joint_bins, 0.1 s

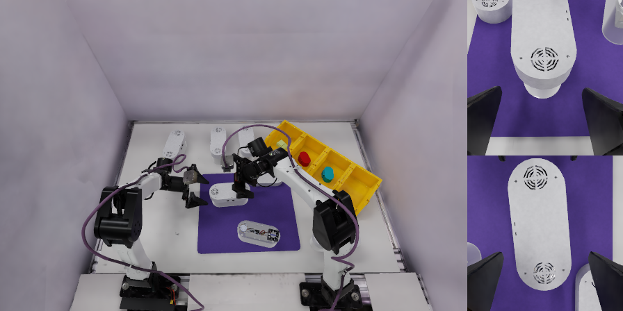R joints 33 116 98 -46 -37 -51, 347 17 130, -4 70 -71, 100 5 -1, 90. L joints -2 107 60 -27 73 72, 332 142 85, 4 -96 -28, -100 -5 3, 86. Camera -83 6 989, 55 3 -84, 4 -100 -1

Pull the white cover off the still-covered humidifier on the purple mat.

128 128 128 128 128 128 245 128 128 128 128 128 128 235
